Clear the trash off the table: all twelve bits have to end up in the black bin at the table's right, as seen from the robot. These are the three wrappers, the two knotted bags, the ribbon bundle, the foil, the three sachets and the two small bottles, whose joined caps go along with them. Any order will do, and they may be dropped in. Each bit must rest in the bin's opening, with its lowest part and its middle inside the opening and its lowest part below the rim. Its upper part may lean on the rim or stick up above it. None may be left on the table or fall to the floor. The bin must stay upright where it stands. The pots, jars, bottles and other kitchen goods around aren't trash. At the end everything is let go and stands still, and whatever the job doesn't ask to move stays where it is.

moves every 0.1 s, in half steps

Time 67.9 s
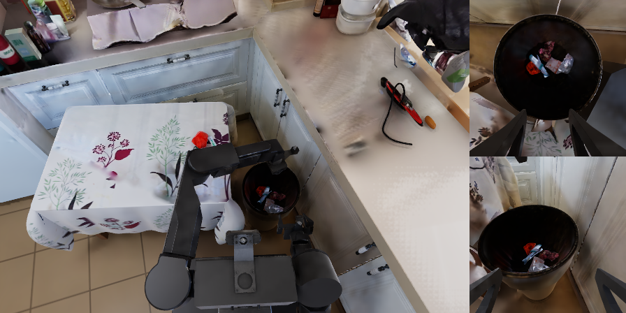C558 R563784352494534594600499506099e580785232 L545765397516599505537499407045e470691361

L404444497500520506500
L390430493500524508500
L385432486500526508500
L387440483500528508500
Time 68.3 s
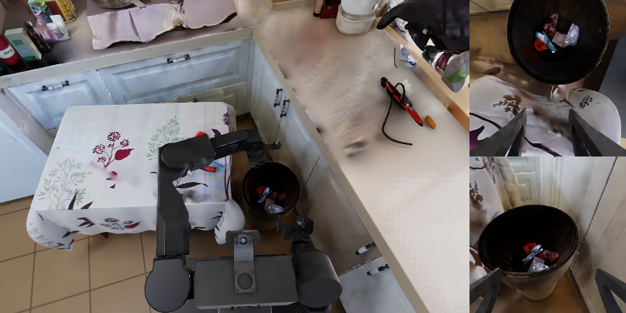C558 R563784352494534594600499506099e580785232 L521753398511599503521500402045e451682360

L385452480500528508500
L381458484500526508500
L375468486498526510500
L375476486498526508500
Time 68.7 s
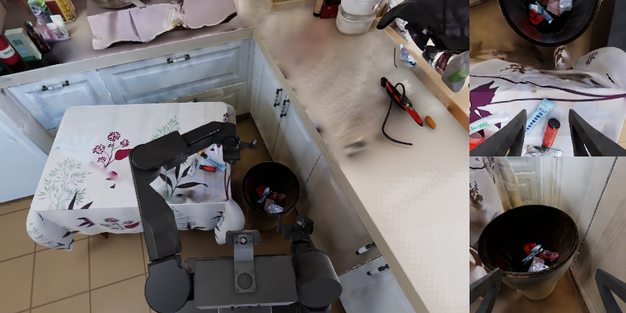C558 R563784352494534594600499506099e580785232 L499745396507600500503500400045e434677355

L372488488500524508500
L368496488500524510500e434472461
L406498488498516508500e463470468
L440494493500508508500
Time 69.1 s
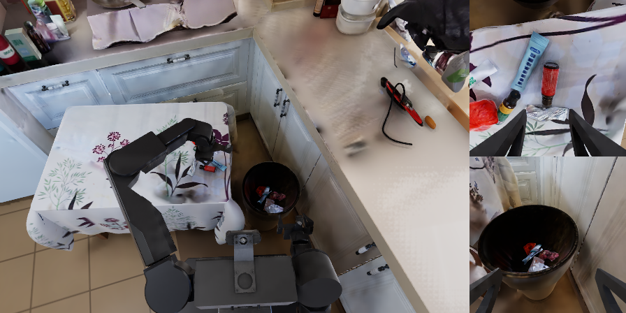C558 R563784352494534594600499506099e580785232 L472743395500600499488499401045e420673348

L480498495500506502500
L498502496
L502502494
L502502494
L502502496
L502502496
L502500496
L502500496
L502500496
L502500496
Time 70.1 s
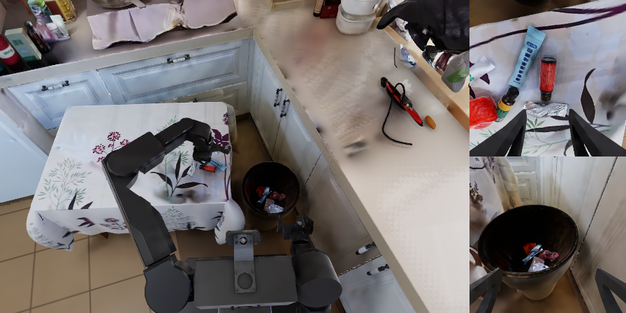C558 R563784352494534594600499506099e580785232 L471743394500600499486499401045e419673347

hold
hold
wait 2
L500532500
L500566500
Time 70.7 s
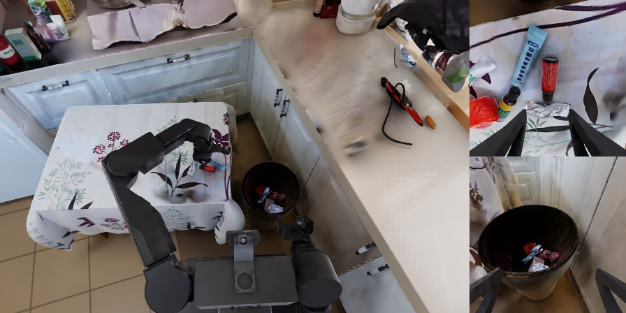C558 R563784352494534594600499506099e580785232 L471746395499600501485501401045e419674348

L500588492
L500594490
L504560494
L504532496
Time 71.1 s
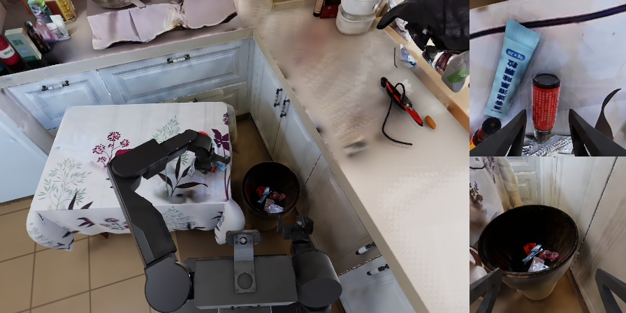C558 R563784352494534594600499506099e580785232 L470761394499600499485499401045e418683351

L502516500500502498495
L502510500500502498495
L502506502500500500492
L500506500500498500492
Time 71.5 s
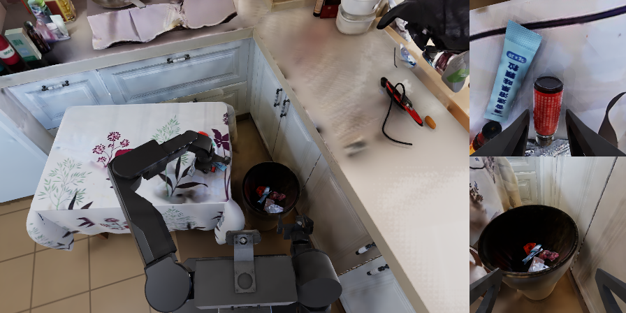C558 R563784352494534594600499506099e580785232 L471762394499600500485500401036e418684351

L500504500500498500492
L500504498500500500492
L502504500500500500492
L500504500500500500492
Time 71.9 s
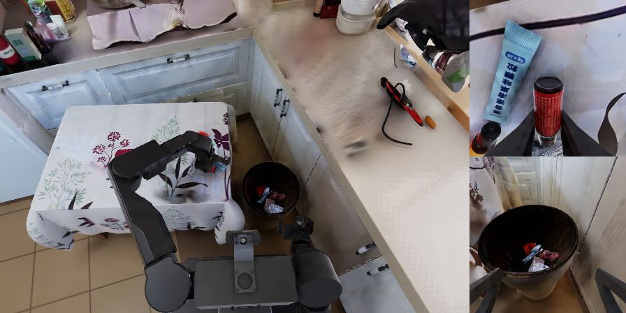C558 R563784352494534594600499506099e580785232 L471762394499600500484500401025e418684351

L500504500500500500492
L500502500500500500492
L500502500500500500492
L500504500500500500495
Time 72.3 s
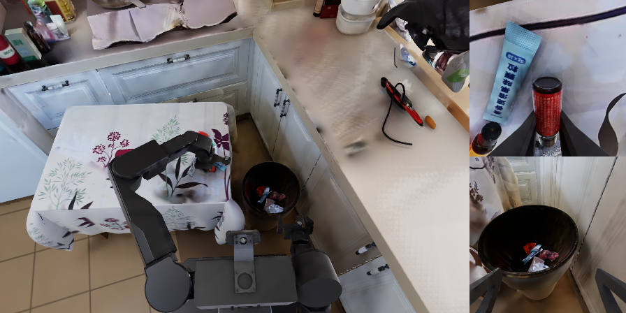C558 R563784352494534594600499506099e580785232 L471762394500600500484500401022e418685351

L500502500498500500495
L500476498498500500506
L500450502
L504416506
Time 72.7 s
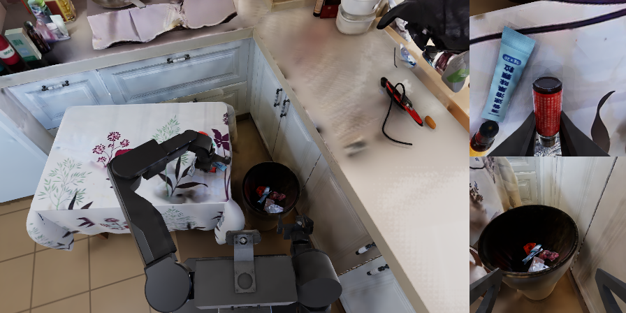C558 R563784352494534594600499506099e580785232 L472758392501600497485497401022e418683351

L509388512
L517412513508500500500
L521448513506500502500
L518478507e528474501
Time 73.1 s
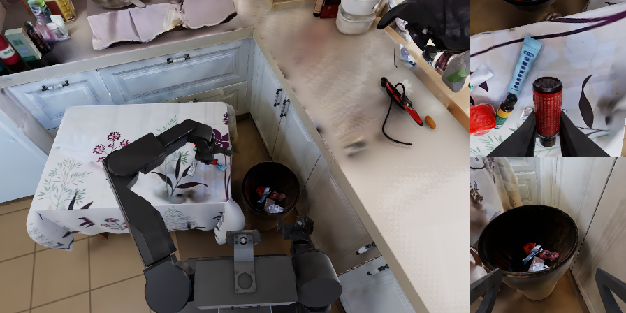C558 R563784352494534594600499506099e580785232 L474744393501600499484499401022e420673348

L508490508e520480501
L500488510
L502482510
L502484510
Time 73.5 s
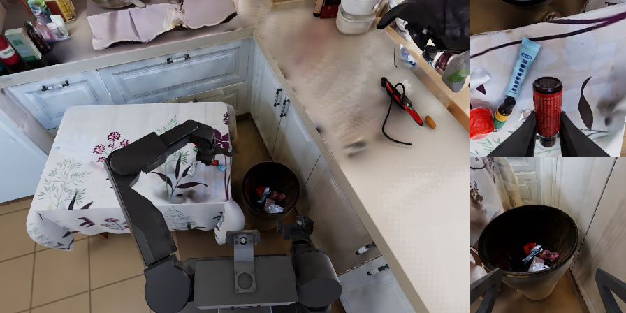C558 R563784352494534594600499506099e580785232 L474745393500600498484498401022e421672348

L502486510
L504490508
L504496502
hold
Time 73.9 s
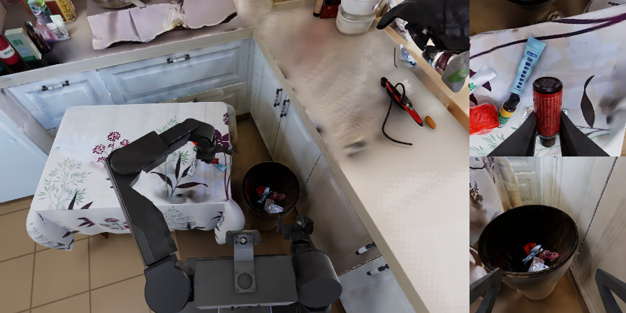C558 R563784352494534594600499506099e580785232 L474744394499600499485499401022e423671349

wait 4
L532500502500492498500
L564500503500486496500
L602504501502482496500
L622508500502476494500
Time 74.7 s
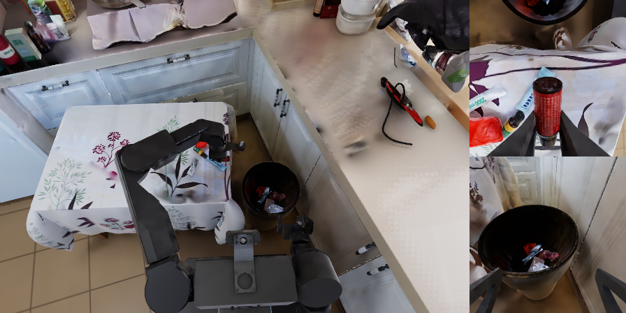C558 R563784352494534594600499506099e580785232 L489744396503600501500501400022e431671351

L628518496500478492500
L626530496500478492500
L624538496500478492500
L622550496498476492500
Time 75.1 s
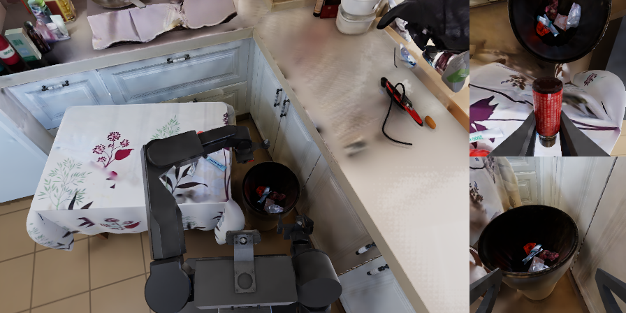C558 R563784352494534594600499506099e580785232 L514748396508600504520503402022e448673356

L620558498498474492500
L616560500498474492500e583566526
L614566499498474490500e581578524
L614570501499474488500
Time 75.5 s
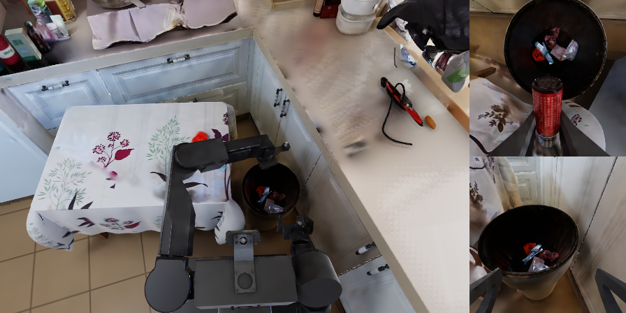C558 R563784352494534594600499506099e580785232 L538760397513599507540501408022e465683360

L582550502498482494500
L554530503498488496500
L520514507500492498526e510528504
L502504510500494498526e492520506
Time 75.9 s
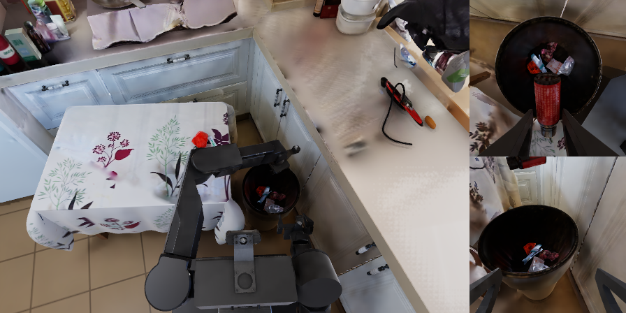C558 R563784352494534594600499506099e580785232 L548765397514599509545501411038e475690361

L498506500498496496517
L494506502
L494504500
L494504500
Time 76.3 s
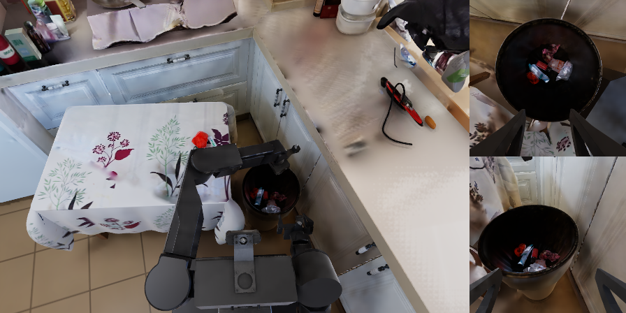C558 R563784352494534594600499506099e580785232 L548765397515598509546501411047e475691361

L494506498
L496504500
hold
hold
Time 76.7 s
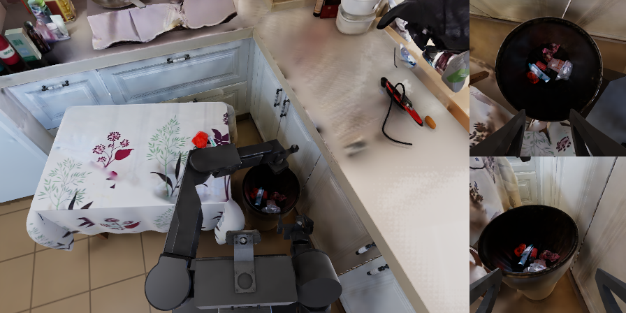C558 R563784352494534594600499506099e580785232 L548766398515598508547500412047e473691361

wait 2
L472484497498492502507
L442466497496484504507
L404446499496476504500
L388422507498470504500
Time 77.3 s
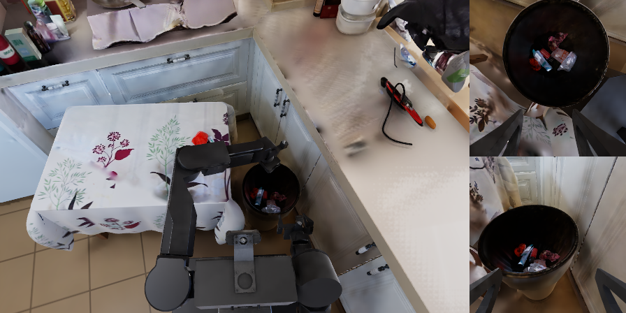C558 R563784352494534594600499506099e580785232 L534760398512599507561498421052e462687361

L380422498498472504500e387450487
L382434494498472504500e393458481
L382450488496472504500
L376454490494470504500
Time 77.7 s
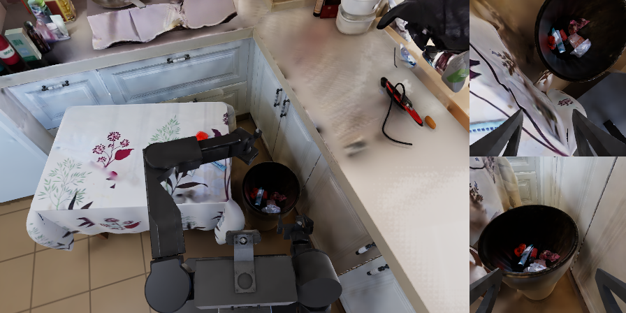C558 R563784352494534594600499506099e580785232 L509748398508600505578497438052e441679357

L370462494496470506500
L364474497496468506500
L366488494494470506500
L366492496496468506500
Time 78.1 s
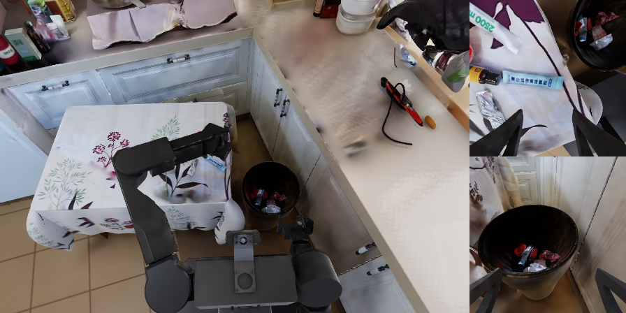C558 R563784352494534594600499506099e580785232 L481744398504600503591498458052e422675349

L364496496496466506500
L364496496494468506500
L400496497496476504500
L436494499498484504500
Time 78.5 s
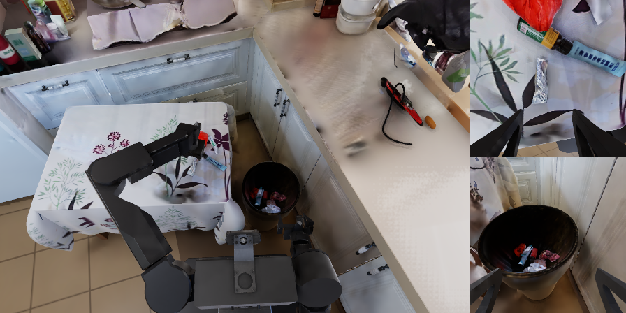C558 R563784352494534594600499506099e580785232 L458744397501600499598499478052e409674342

L474494501500494502500
L492492504
L498492502e506486496
L496492502e506486496
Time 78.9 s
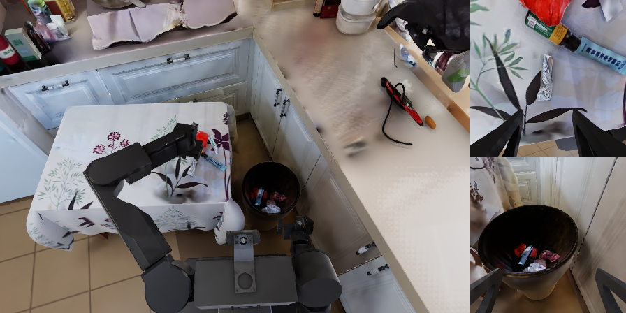C558 R563784352494534594600499506099e580785232 L456744397501600498598499480052e408674341

L496492504
L500494504
hold
hold
hold
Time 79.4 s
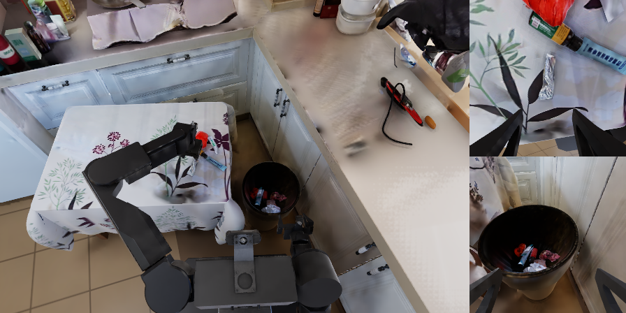C558 R563784352494534594600499506099e580785232 L456743397500600499598499480052e408673341

hold
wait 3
L504536502500506502500
L506572506500510502500
L506596500496508502500
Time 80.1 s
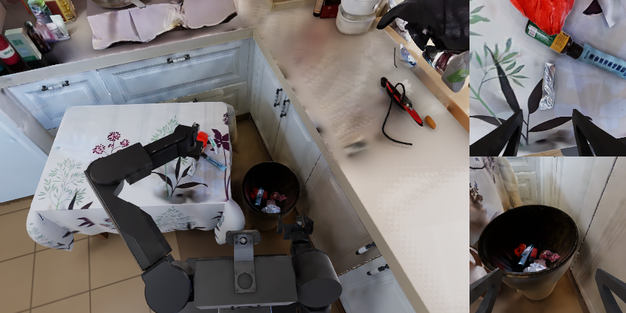C558 R563784352494534594600499506099e580785232 L456750398500600502597500476052e409675342

L502606494494504502500
L500570498
L500538498
L502516502498500500460
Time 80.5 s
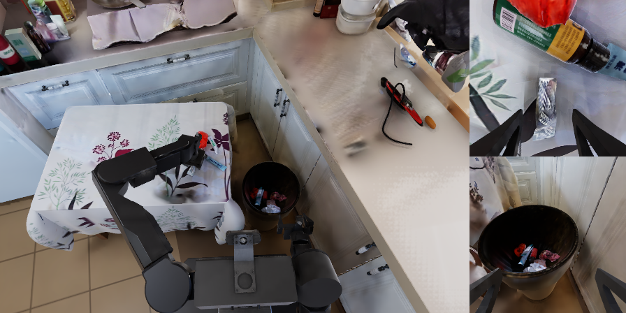C558 R563784352494534594600499506099e580785232 L457762397500600499597500475045e409682345

L500508502498500500460
L500504504500500500462
L500504504500500500482
L500504502500500500485
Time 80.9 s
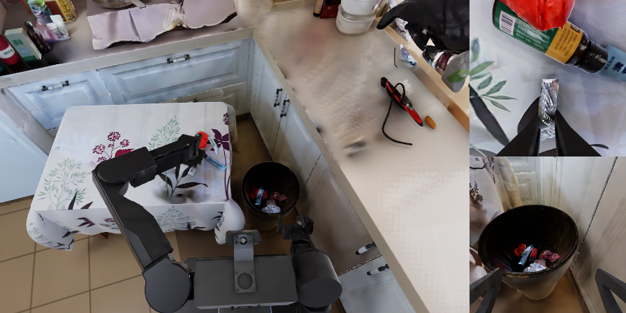C558 R563784352494534594600499506099e580785232 L457762397500600499597500474014e409682346

L500504502500498500487
L500504502500498500488
L500504500500500500488
L500478500
L500452500
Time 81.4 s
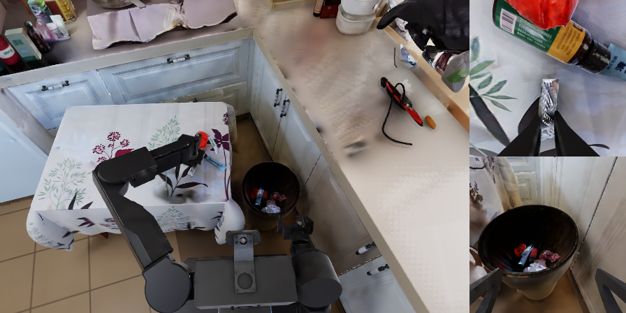C558 R563784352494534594600499506099e580785232 L456761397499600498597500474013e409681345

L506418502
L512390507
L524412507
L526446505
